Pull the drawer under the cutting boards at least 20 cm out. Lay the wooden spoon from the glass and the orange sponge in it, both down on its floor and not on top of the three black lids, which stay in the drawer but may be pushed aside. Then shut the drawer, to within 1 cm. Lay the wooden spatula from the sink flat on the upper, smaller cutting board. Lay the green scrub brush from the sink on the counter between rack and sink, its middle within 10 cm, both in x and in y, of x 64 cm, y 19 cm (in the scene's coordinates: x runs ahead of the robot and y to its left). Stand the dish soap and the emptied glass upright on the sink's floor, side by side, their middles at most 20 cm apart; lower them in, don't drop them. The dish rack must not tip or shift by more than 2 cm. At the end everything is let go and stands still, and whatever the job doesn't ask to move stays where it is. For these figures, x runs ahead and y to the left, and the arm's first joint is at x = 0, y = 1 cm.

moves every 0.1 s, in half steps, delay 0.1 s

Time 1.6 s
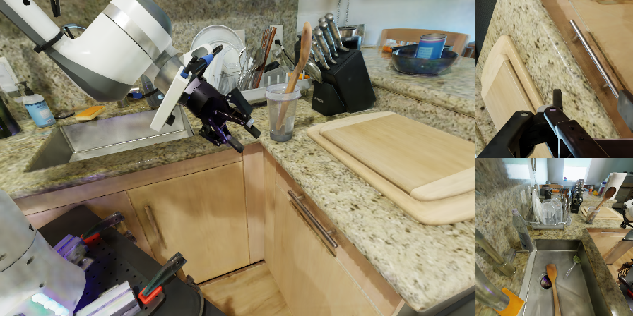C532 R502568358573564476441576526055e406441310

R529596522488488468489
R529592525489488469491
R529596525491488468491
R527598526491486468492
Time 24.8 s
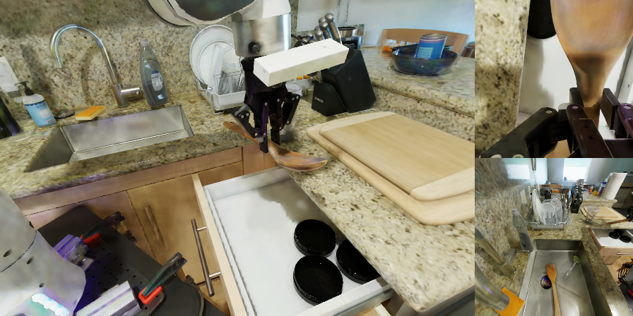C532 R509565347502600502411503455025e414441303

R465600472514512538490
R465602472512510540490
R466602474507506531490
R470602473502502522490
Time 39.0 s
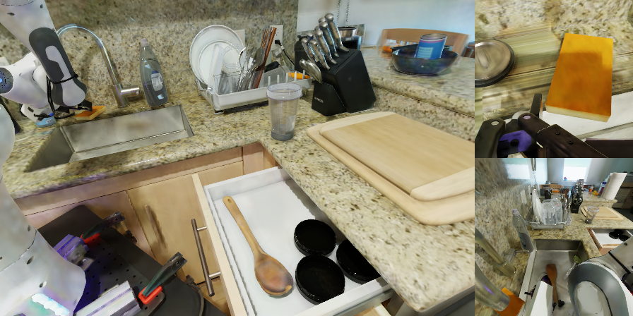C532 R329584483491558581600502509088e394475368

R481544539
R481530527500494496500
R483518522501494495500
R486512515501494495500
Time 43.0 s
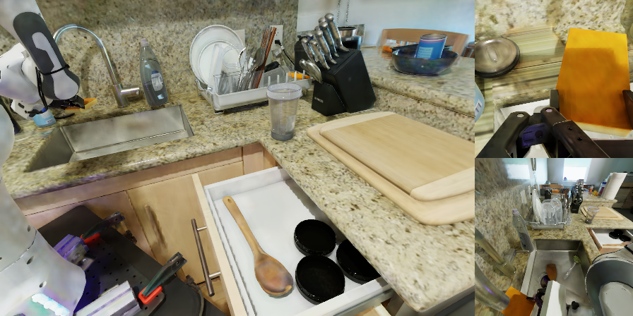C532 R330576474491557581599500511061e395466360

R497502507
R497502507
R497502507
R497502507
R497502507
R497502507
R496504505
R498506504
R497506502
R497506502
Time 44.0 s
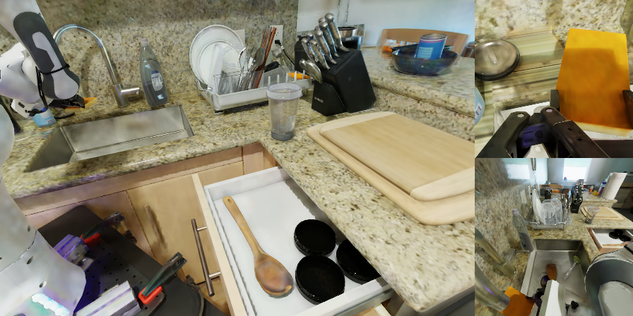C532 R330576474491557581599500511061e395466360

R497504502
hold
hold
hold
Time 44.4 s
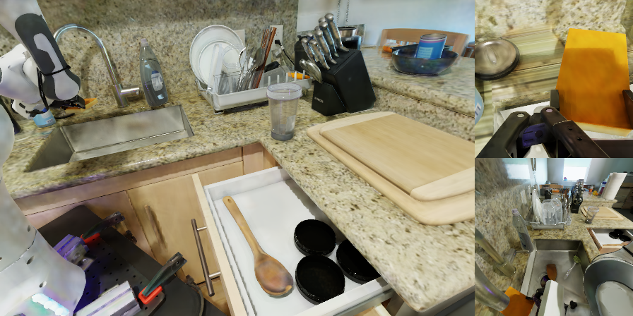C532 R330577475491557581599500511061e395466361

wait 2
R509490476
R519482454
R539476433498508501490
R561472415498518504490
R578466407497526507490
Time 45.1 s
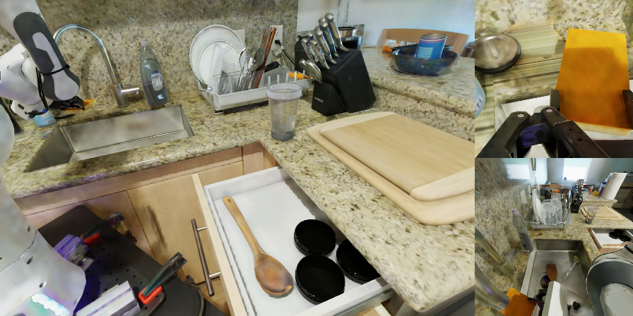C532 R330577472490558581599500511060e395465359

R594466407497534507490
R605468407499540505490
R608472408499542505490
R611476409499544505490
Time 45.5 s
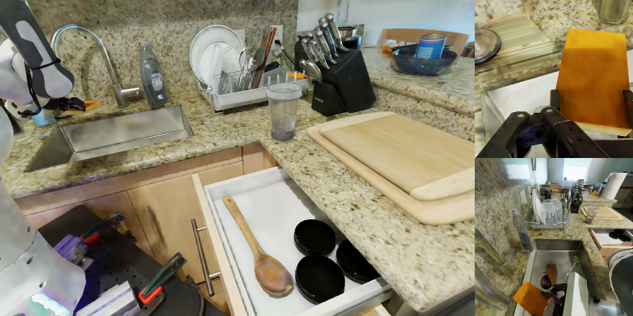C532 R340575461499560580600505497060e396457350

R615478411499544505490
R616480413499544505490
R617480414499544505490
R618480416500544504490
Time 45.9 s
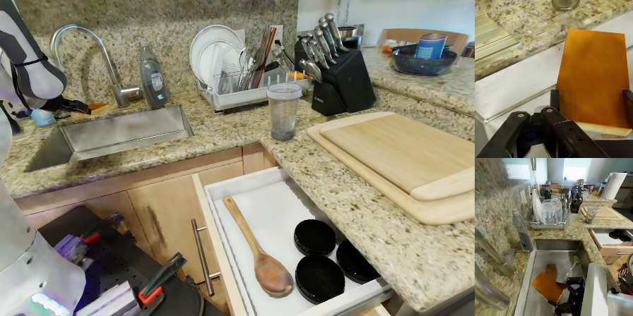C532 R353574452511563577598508480060e396451342

R616480417500544504490
R616480417501544506490
R619480418501544506490
R619480418500544504490
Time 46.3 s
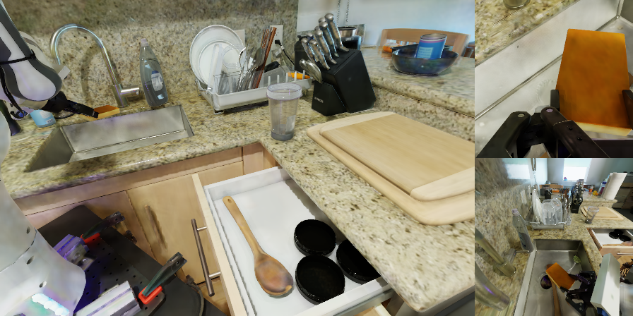C532 R365574443521565573592511463060e396447334

R620480420500544504490
R617480419500544504490
R617482419500544504490
R616482417500544504490
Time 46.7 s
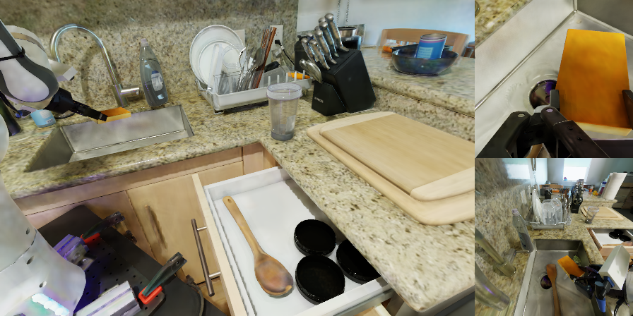C532 R378573436532568567583513447060e397444326

R616482417499542505490
R614482418499542505490
R612484418499542505490
R609486417499540505490
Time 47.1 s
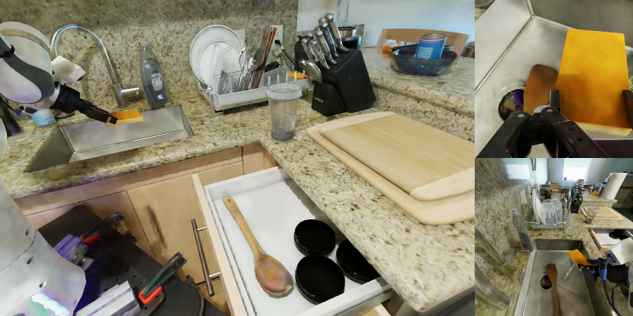C532 R392572428542570559571515432060e397442319

R606488416497540507490
R606490416497540507490
R604490417495538508490
R603492418495536508490
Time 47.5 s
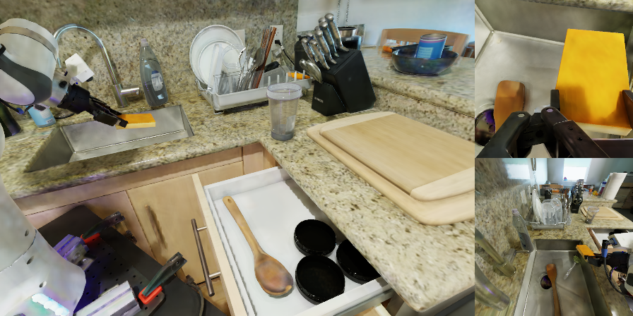C532 R404572421548572550558517421060e397441313

R603494418495536508490
R603496418495536508490
R600498417495536508490
R598502418495536508490
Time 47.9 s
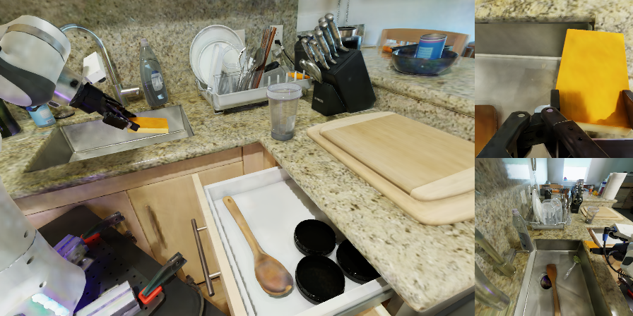C532 R419572412554575539541517410060e398441308

R596506420495536508490
R594508419493536509490
R593512422493536509490
R593514422493536509490
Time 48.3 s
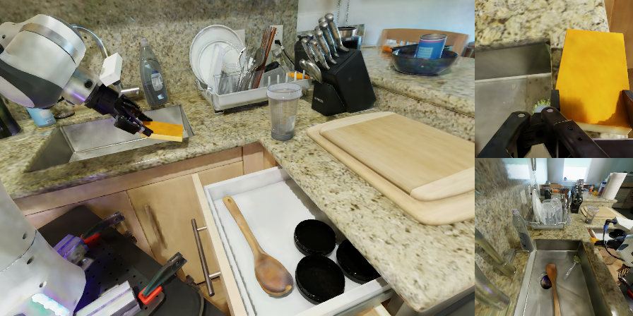C532 R433574404557577528524517404060e399441306

R591516423493536509490
R590520424493536509490
R588526425493536509490
R584530427492538510490
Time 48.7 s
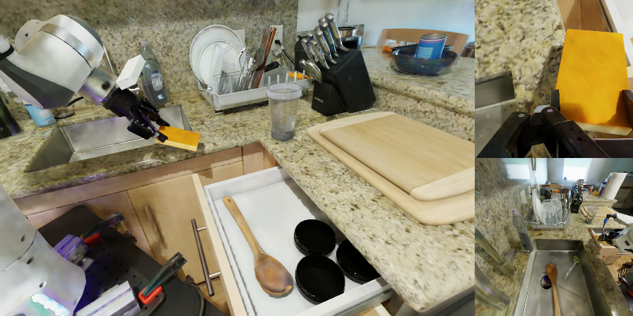C532 R446576397558579517507516402060e401440307

R583538428493538511490
R583542432491538512490
R584542438493538511490
R585546443493538511490
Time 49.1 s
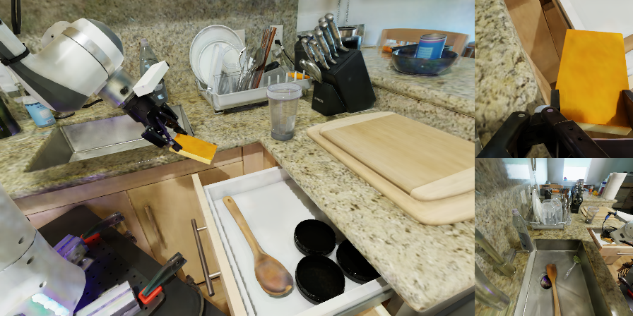C532 R459580388557582505489514402060e405441310

R583548448493538511490
R582550449493538511490
R581554452494538513490
R581556452494540513490
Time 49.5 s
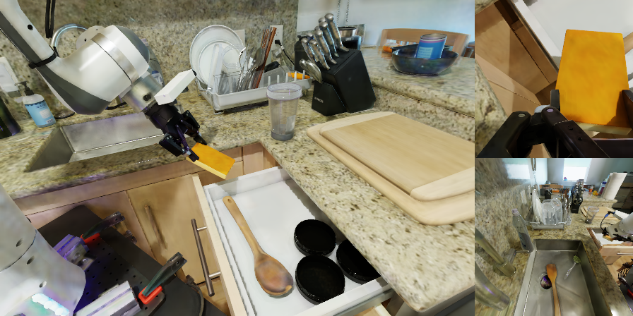C532 R471585382554584494472511405059e411442316

R579556453494540513490
R578560456494538513490
R577560457494536513490
R577562457494536513490
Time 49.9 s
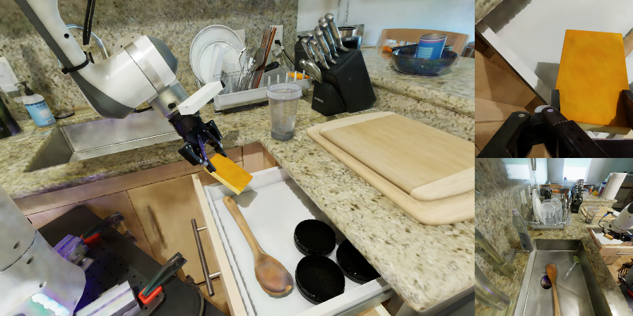C532 R483592376548586483454508411059e419445323

R576566460494536513490
R574568461494536513490
R574570463494536513490
R570576465494528510490
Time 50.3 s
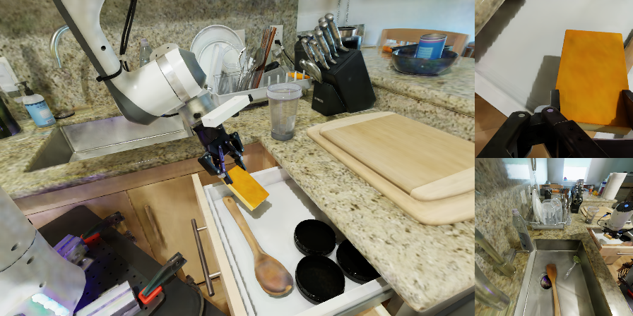C532 R495600371540588473439504421059e428450331

R569580468495518508490
R558576472497512507490
R543572482499508505490
R531568489498504504490
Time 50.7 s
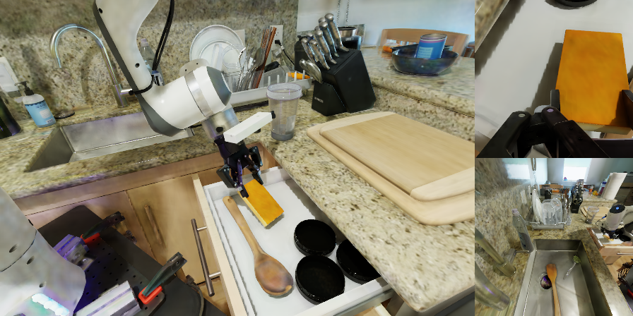C532 R504610368536588469433501426059e436457338

R519558493
R516552495
R512548493
R512544493
